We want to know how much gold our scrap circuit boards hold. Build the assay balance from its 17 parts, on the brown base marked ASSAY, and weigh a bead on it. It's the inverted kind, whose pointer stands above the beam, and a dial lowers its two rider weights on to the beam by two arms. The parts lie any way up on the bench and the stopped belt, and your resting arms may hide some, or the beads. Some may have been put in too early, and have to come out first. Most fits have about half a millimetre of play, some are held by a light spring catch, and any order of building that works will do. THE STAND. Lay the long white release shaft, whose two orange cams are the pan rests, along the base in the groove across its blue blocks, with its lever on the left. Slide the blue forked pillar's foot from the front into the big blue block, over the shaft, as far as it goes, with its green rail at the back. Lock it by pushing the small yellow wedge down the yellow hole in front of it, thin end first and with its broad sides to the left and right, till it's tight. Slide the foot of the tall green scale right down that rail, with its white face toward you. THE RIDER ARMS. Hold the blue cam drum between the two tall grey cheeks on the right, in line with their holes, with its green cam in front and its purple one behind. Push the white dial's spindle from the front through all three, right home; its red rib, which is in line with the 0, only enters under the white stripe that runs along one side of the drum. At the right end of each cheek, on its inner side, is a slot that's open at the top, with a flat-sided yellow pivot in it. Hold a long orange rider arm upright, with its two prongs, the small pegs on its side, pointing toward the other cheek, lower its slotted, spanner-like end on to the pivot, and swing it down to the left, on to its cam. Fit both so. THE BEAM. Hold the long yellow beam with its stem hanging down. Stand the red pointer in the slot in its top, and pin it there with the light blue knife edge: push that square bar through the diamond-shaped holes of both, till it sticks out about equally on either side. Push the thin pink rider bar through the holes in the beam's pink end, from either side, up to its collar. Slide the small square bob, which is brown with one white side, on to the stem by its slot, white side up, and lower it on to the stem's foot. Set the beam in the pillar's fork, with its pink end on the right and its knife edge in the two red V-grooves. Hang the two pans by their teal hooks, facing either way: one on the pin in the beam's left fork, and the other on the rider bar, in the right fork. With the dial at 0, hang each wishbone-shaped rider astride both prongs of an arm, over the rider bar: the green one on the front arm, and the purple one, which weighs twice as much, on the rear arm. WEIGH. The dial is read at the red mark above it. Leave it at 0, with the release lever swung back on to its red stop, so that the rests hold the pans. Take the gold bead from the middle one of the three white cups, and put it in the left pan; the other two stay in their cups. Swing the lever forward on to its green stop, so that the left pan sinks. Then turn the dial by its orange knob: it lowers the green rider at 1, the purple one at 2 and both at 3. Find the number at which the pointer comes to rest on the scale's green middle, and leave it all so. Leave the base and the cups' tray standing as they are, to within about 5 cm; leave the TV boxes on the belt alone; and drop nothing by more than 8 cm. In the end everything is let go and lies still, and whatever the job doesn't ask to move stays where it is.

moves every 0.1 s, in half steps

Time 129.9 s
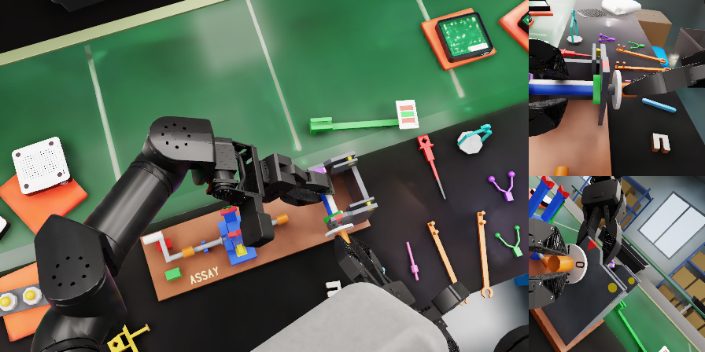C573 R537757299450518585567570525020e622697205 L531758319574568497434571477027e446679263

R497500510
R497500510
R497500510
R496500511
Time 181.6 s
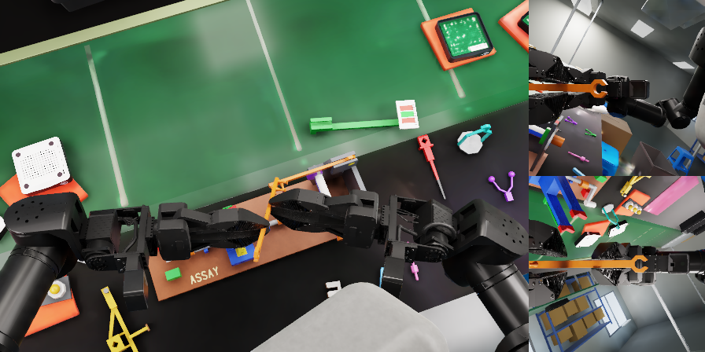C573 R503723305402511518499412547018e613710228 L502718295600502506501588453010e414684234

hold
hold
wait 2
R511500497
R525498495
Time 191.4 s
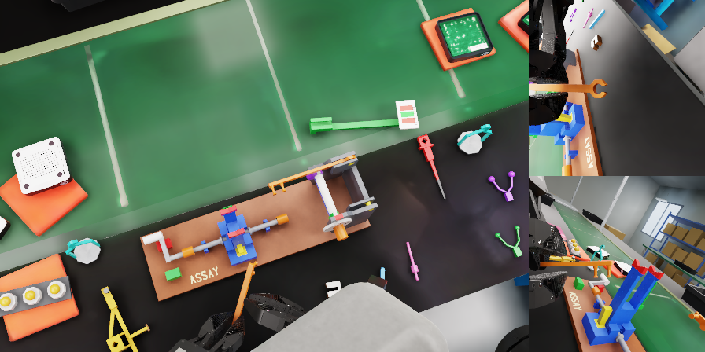C573 R493753270412522542539584539019e611699196 L489761263546566559412523542010e399672181

R492502504
R492502506e505508518
R490502505e506510521
R491502503
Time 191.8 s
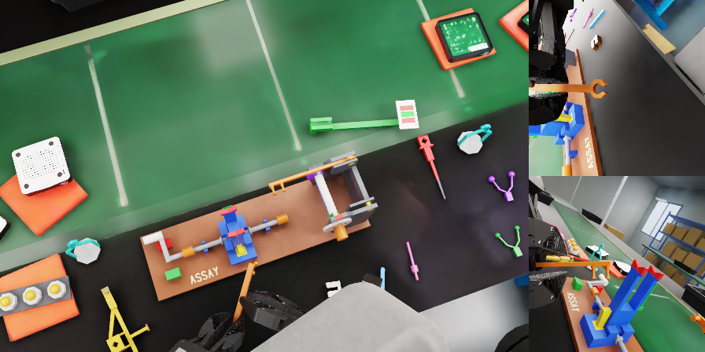C573 R491754271412522542539583539019e612700198 L489761263546566559412523542010e399672181

R492502504
R495502503
R493502502
R492502504
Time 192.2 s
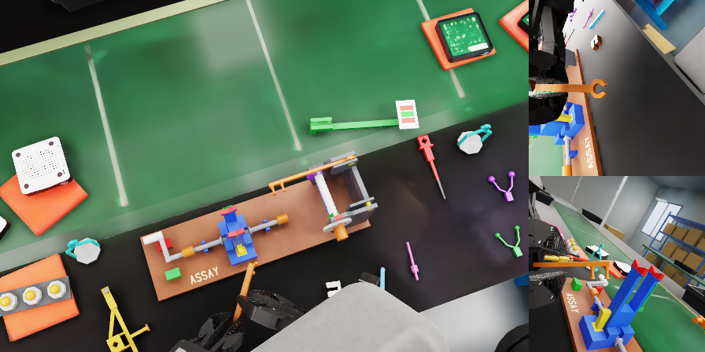C573 R490754271412522542539584539019e611701199 L489761263546566559412523542010e399672181

R495502503e504506514
Re507504513
hold
hold
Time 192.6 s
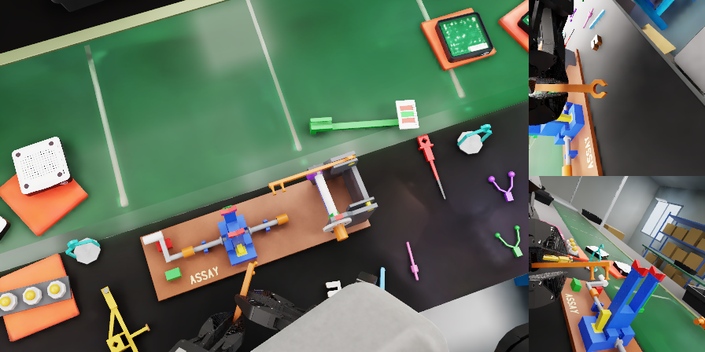C573 R489754272412522542539584539019e611702200 L489761263546566559412523542010e399672181

hold
R502500501501498498481
R502500501501498498481
R499498502502500501488
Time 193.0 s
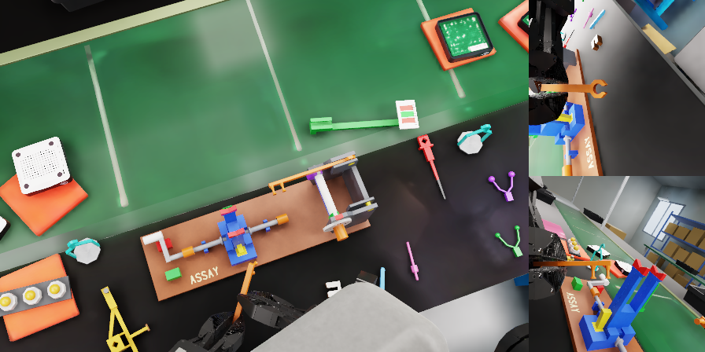C573 R490754271412522542539583539005e612702201 L489761263546566560412523542010e399672181

R499498502502500501495
R499498502500500500495
R499498502500500500495
hold
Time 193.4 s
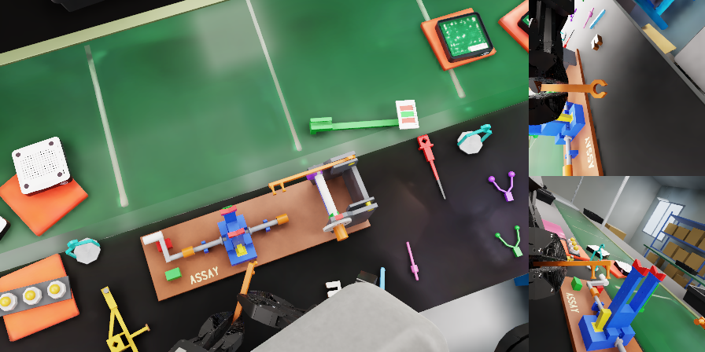C573 R490754272412522542539583539005e612702201 L489761263545566560412522542010e399672181

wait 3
L500500500498500499514
L500500500498500499511
L500500500499502502509
R501504498
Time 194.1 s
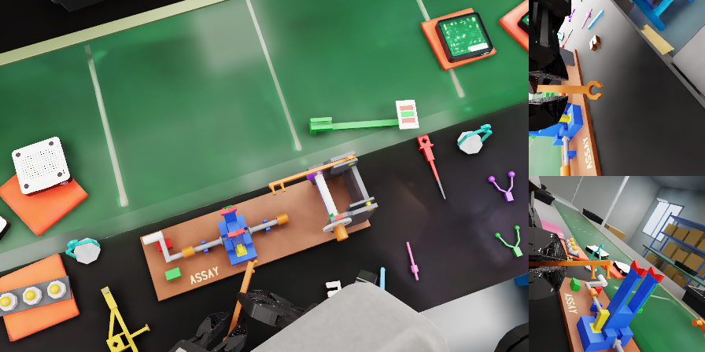C573 R489754272412522542539583540005e612702201 L489761263546567559412523542019e399672181

R501504498
R501504498
hold
L495494494
L493490489
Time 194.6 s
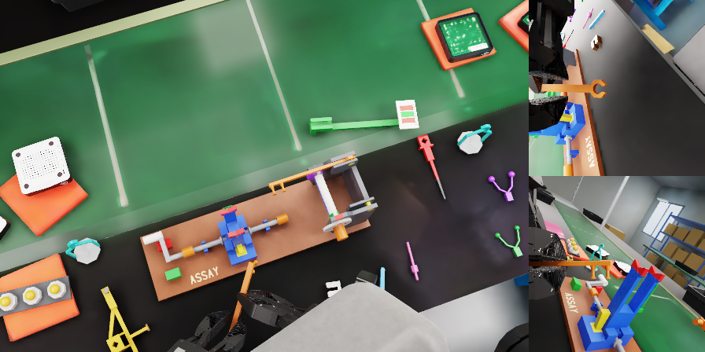C573 R490754272412522542539583539005e612702201 L488760263545567559412522543020e399671181

L487482481
L483476474
L480474469
L481474467
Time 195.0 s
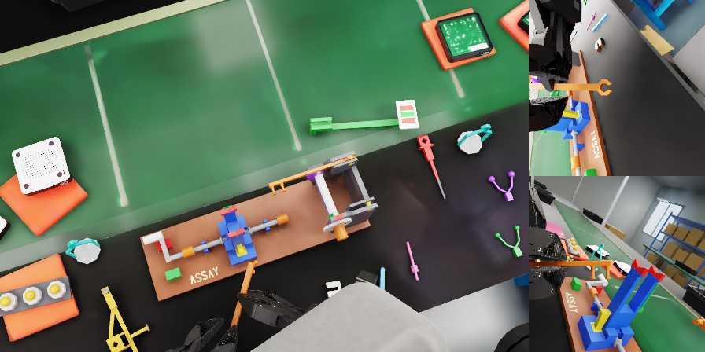C573 R490754272412522542539583539005e612702201 L484754259545567559412522542020e396662180

L490462478
L498452487
L501444498
L499444502
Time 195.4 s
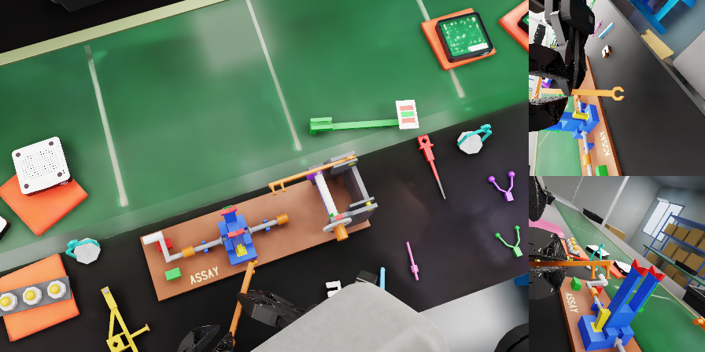C573 R490754272412522542539583539005e612702201 L483746256546567558412523542020e395652179

L501466503
L499490502
hold
hold
R504498501502498501495e505500504
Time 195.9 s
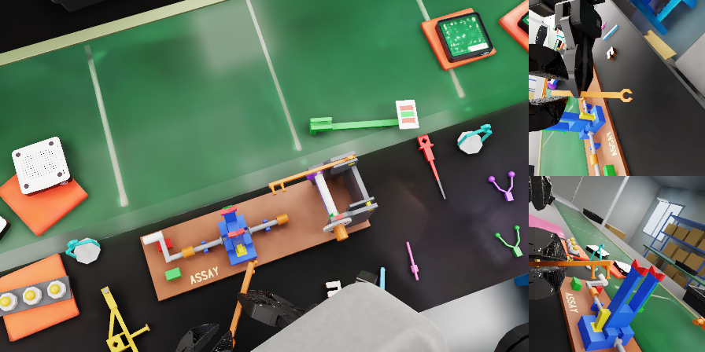C573 R490754272412522542539583540005e612702202 L483742257546567559412522543020e394649179

R515494507507492504495e519500520
R534488519514486509495e537498543
R555482532522480511495e552494562
R569474540527474513495e560488577
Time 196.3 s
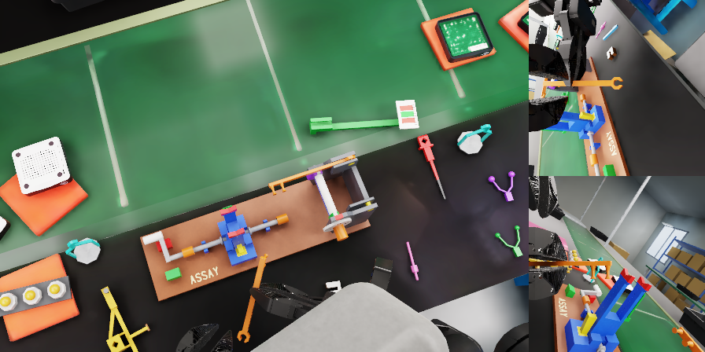C573 R497750275406509532526581553006e620701210 L483742257545567559412522543020e394649179

R583464551532472512495e564480591
R591452557534470513495e564470597
R597442557536468511495e560462598
R595434559535468509495e553454594
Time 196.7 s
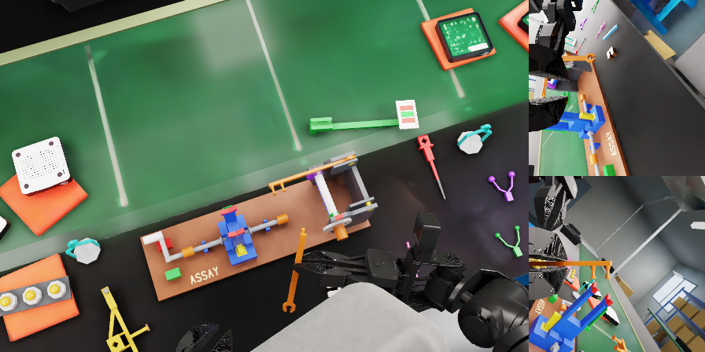C573 R516738284401493509502566575006e632695229 L483742257545567559412522543020e394649179

R588432552533470508495e543452584
R576436546529476507495e533454569
R558452535520482502495e524462551
R535470521513488500495e513474531
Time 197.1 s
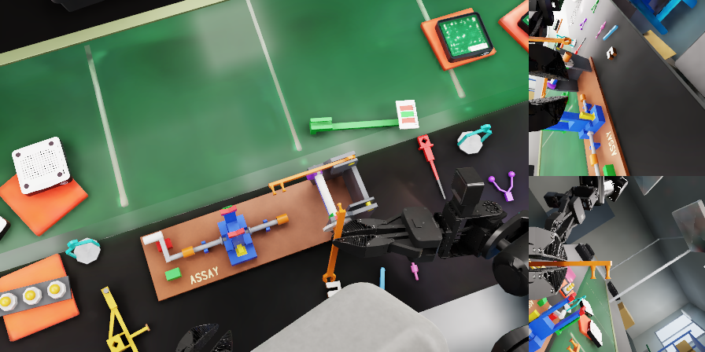C573 R530726292401489491486552584006e638687241 L483742257545567559412522543020e394649179

R514488510506496500495e504490514
R503498503
hold
hold
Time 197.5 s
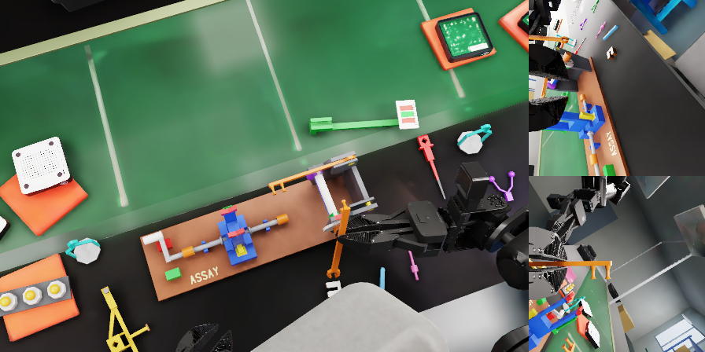C573 R531725292401489490485550585006e639686243 L483742257545567559412522543020e394649179

hold
R507496513506498500495e498502508
R524484539526492504495e490508524
R546470569549486505495e481514547
R559466585560482504495e475516559
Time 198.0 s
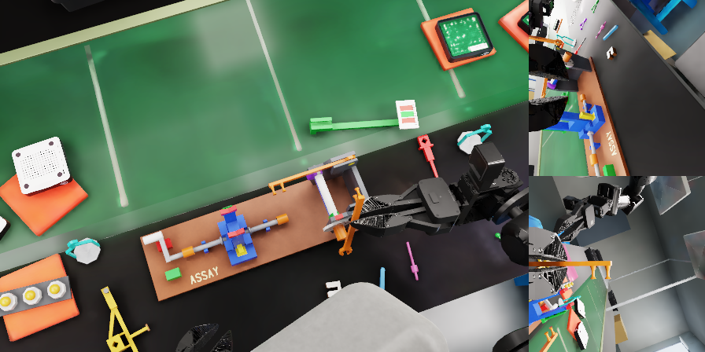C573 R538722300403490478476529593006e637687249 L483742257545567559412522543020e394649179

R564468585561480500495e474512565
R555476572552484495495e476506557
R535484549533490495495e484502537
R514490523513496500495e493502517
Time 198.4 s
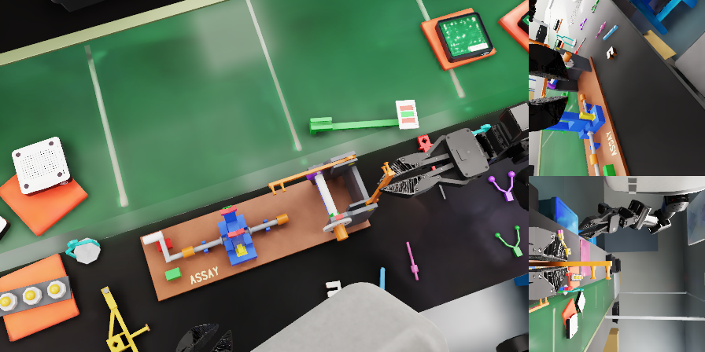C573 R548718311406501466466501594006e633688258 L483742257545567559412522543020e394649179

R502496507
hold
hold
hold
R497502501
